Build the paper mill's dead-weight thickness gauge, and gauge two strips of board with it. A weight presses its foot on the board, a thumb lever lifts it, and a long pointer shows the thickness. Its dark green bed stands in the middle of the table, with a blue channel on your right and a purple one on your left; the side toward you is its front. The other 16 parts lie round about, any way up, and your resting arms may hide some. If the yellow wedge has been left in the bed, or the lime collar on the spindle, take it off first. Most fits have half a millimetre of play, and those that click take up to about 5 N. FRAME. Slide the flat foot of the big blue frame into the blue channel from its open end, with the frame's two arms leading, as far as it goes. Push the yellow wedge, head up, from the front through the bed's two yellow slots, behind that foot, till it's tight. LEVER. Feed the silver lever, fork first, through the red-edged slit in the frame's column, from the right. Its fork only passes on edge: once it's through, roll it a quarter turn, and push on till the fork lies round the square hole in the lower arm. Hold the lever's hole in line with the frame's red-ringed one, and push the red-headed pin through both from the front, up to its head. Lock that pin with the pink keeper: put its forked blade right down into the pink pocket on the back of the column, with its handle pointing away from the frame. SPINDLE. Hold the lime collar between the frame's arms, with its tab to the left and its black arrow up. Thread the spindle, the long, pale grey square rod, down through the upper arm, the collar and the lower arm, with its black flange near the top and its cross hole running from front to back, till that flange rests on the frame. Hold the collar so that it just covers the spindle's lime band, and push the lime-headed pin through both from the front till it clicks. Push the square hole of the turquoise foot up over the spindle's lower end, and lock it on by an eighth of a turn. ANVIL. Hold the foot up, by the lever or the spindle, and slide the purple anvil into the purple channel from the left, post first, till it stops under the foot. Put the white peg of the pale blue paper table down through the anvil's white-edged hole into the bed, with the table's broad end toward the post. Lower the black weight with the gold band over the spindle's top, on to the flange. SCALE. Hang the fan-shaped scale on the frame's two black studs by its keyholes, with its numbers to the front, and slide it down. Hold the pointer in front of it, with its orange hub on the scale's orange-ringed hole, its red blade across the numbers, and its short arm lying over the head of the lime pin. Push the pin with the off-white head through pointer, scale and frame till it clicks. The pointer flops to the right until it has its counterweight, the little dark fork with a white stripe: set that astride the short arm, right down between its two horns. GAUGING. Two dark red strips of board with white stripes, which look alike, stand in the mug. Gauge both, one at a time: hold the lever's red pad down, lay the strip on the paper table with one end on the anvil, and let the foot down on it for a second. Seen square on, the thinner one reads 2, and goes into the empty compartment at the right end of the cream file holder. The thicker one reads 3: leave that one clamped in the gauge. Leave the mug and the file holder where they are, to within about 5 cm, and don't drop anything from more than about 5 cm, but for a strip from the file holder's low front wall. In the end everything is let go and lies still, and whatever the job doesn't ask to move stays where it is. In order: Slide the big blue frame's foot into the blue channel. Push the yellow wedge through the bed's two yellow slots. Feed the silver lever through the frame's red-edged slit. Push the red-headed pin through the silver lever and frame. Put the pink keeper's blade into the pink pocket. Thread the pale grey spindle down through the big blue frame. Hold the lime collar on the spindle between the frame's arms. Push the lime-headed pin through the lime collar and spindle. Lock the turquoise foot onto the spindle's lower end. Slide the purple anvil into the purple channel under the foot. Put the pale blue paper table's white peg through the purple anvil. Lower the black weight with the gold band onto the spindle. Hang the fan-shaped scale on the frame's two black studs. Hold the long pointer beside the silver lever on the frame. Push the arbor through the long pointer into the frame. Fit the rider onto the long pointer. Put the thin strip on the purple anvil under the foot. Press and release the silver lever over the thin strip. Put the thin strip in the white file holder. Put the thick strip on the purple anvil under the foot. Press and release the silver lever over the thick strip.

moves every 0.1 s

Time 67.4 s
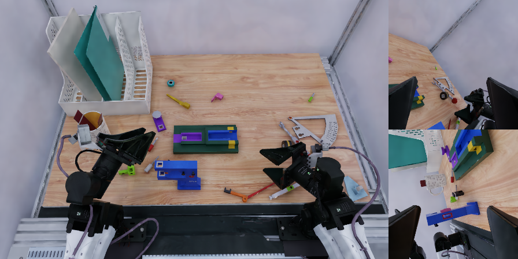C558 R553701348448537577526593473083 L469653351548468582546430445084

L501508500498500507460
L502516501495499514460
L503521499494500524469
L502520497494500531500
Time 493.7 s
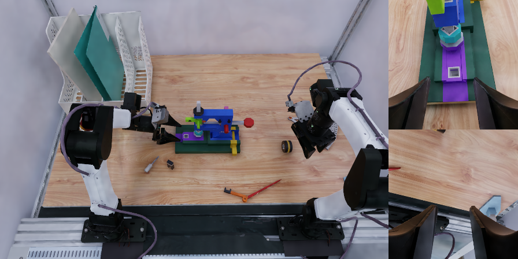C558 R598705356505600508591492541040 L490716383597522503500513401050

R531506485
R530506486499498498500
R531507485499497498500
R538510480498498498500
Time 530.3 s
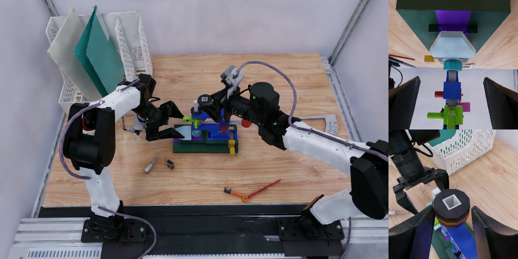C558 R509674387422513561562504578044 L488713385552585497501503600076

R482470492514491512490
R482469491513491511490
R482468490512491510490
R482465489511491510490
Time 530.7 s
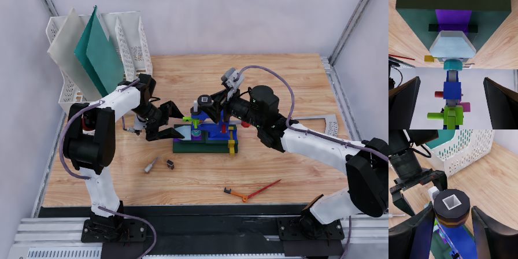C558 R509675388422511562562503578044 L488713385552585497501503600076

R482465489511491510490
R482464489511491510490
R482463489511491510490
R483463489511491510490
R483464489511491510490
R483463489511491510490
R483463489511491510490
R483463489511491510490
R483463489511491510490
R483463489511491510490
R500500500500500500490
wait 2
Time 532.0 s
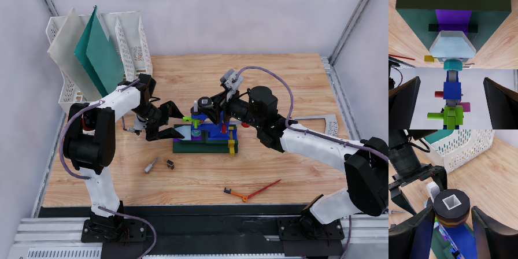C558 R509678388423515562563503578044 L488713385552585497501503600076

R498492500502499502490
R498485501504500504490
R498485501504500504490
R498485501504500503490
R498485501504500503490
R499486501504500503490
R499486501504500503490
R499486501504500503490
R500481500503499503490
R502477500503499502490
R501467499505498504490
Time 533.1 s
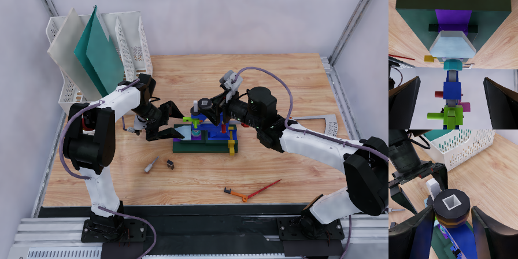C558 R509678387422515561562504578044 L488713385552585497501503600076

R501457498507496505490
R500452498509495507490
R499450498510493509490
R499454498510493509490
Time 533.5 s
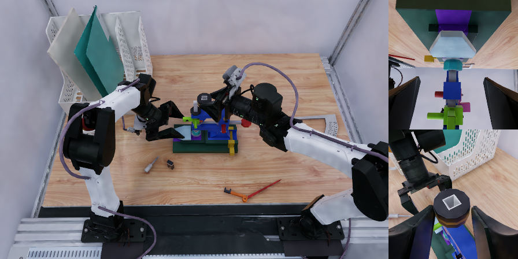C558 R508670386419508558559502581044 L488713385552585497501503600076

R499456499511493509490
R500460501510495508490
R502462502509497508490
R504468504507499506490
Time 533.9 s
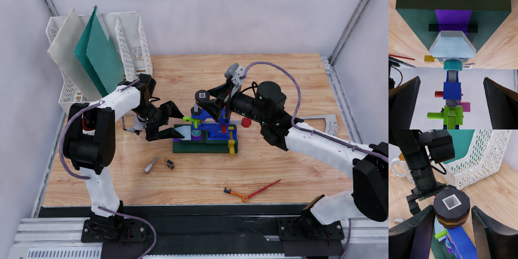C558 R506665384415501553553501585044 L488713385552585497501503600076

R505473505505500505490
R505476506504501504490
R506478506504502504490
R506479507504502503490
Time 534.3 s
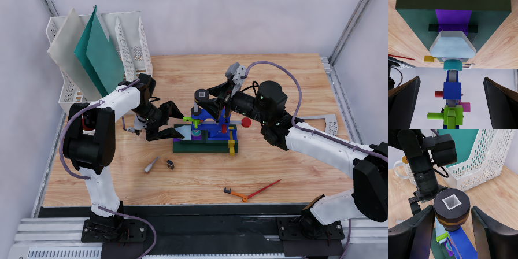C558 R506663384414499552552500586044 L488713385553585497501503600076

R506480507503502503490
R505482506503502503490
R504487503502501502490
R501495500
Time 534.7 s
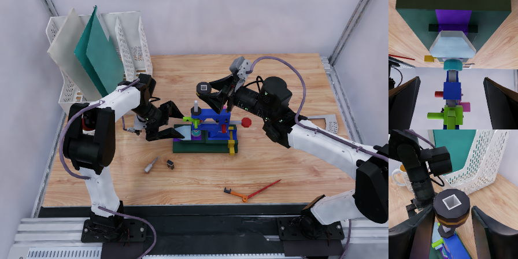C558 R507658386415494553553499585044 L488713385553585497501503600076

hold
R499504501
R499505501
R500505501
R499505501
R499505501
R500505501
R500504501
R499505501
R497507501498501498490
R494509501497502498490
R490512502496503497490
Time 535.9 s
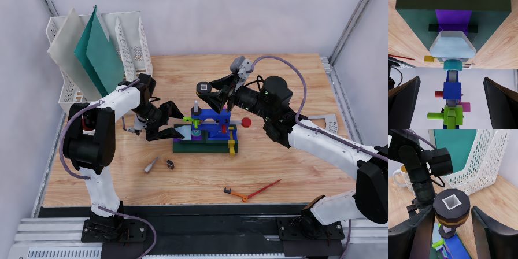C558 R507657386415494553553499585044 L488713385553585497501503600076

R486515504495504496490
R483516502495503496490
R484516502496503496490
R490516501498502497490
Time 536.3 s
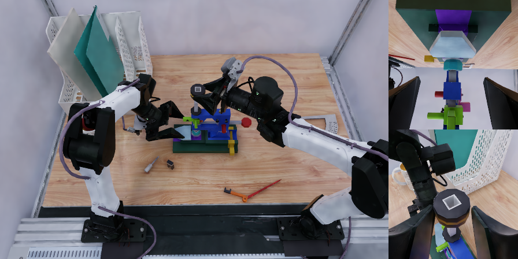C558 R503661386416498554554501584044 L488713385553585497501503600076

R493514502499502498490
R496513501
R497514500
R497511499
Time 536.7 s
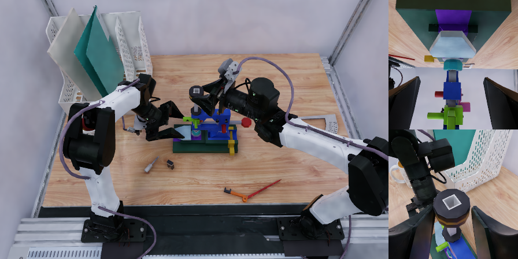C558 R502663387416500555555501584044 L488713385553585497501503600076

R497513498
R498516498500501499490
R498518497
R499519497
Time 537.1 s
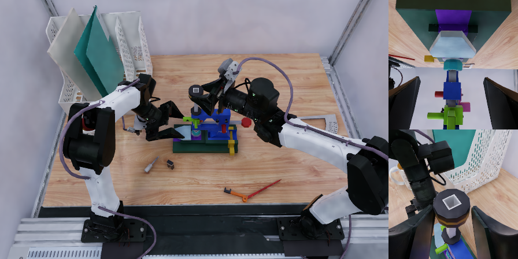C558 R502662387417499555555501584044 L488713385553585497501503600076

R499519497
R499518497
R499517497
R499516497
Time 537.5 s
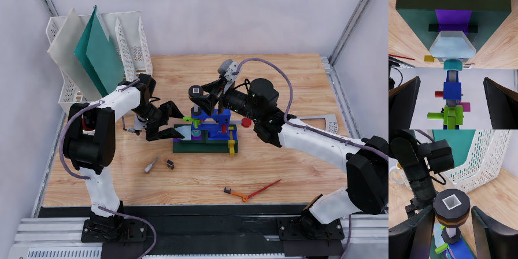C558 R502663387417499555555501583044 L488713385553585497501503600076

R499517497
R499515497
R499509498
hold
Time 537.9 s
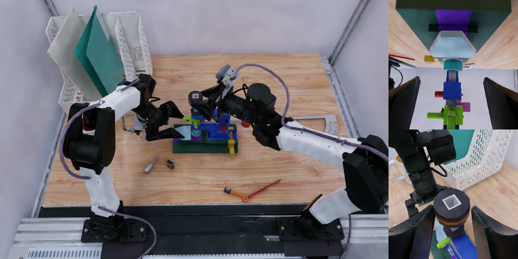C558 R501668386417502555555502583044 L488713385553585497501503600076

R500497501
R501496501
R500498500
hold
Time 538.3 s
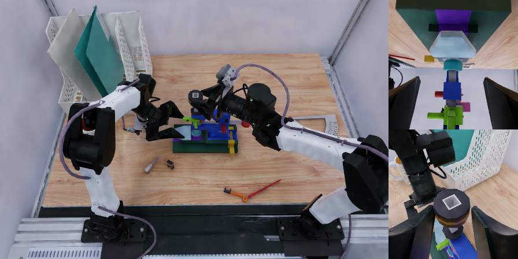C558 R501667386417501556556501583044 L488714385553585497501503600076

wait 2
R501501500
R500502500
R501504500
R501506500501499500490
R501509500
R500511500
R500512500
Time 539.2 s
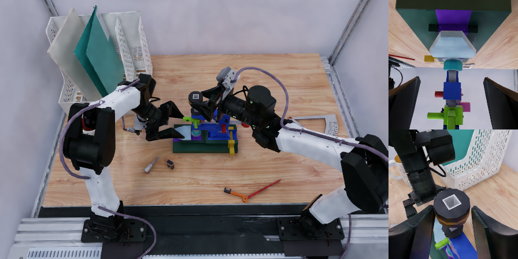C558 R502669386417500556556500583044 L488714385553585497501503600076

R500512500
R501511500499499499490
R500508500
R500505500
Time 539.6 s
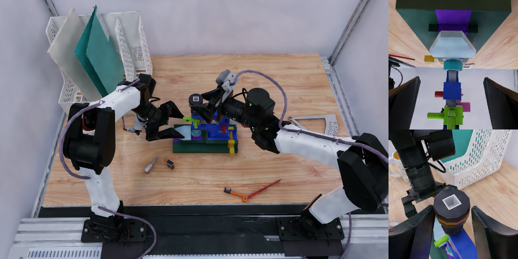C558 R502671386417501556556500583044 L488714385553585497501503600076

R500503500
R500504500
R500504500
R500503500
R501503500
hold
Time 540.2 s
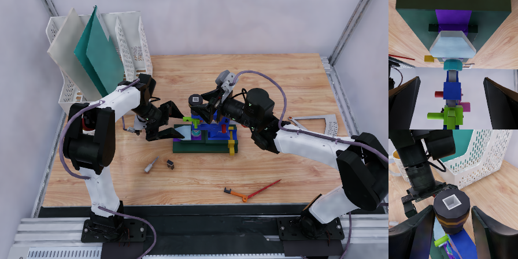C558 R501672386417501555555500583044 L488714385553585497501503600076

hold
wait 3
R500501500
R500503499
R500505500
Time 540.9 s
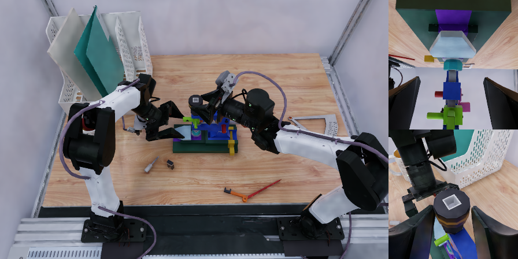C558 R501673386416501555555500584044 L488714385553585497501503600076

R499507500501501501490
R499511501
R500513501
R501509502
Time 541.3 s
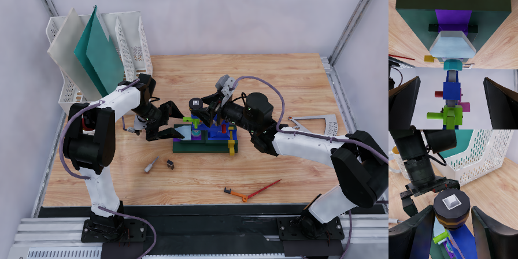C558 R502677386416501555555500584044 L488714385553585497501503600076

R500506502
R500503502
R500504502
R501507501
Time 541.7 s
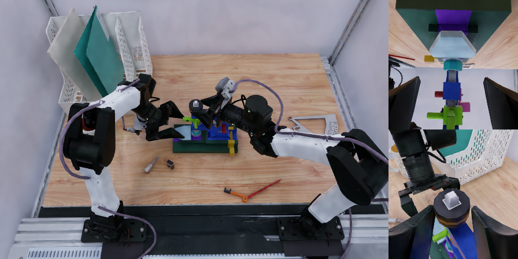C558 R502678386417500555555500583044 L488714385553585497501503600076

R501508501500502500490
R501508501
R500505502
R500504501
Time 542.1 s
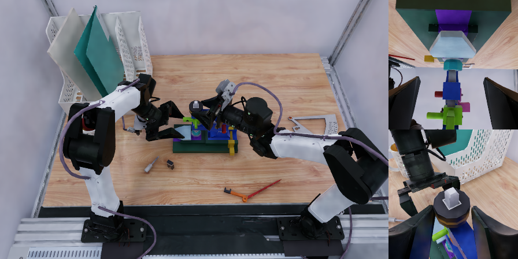C558 R502680386417499555555499583044 L488714385553585497501503600076

R500504501
R500504501
R500504501
R500504501
R500505501
R500504501
R500504501
R500504501
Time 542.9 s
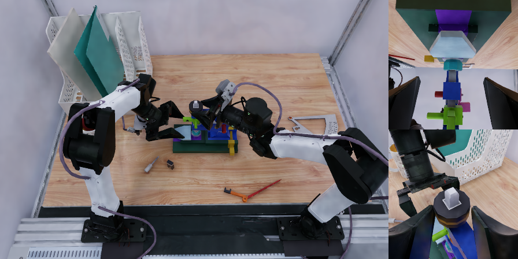C558 R502680386417499556556499583044 L488714385553585497501503600076

R501504500
R501504500
R501504500
R501504500499500498524
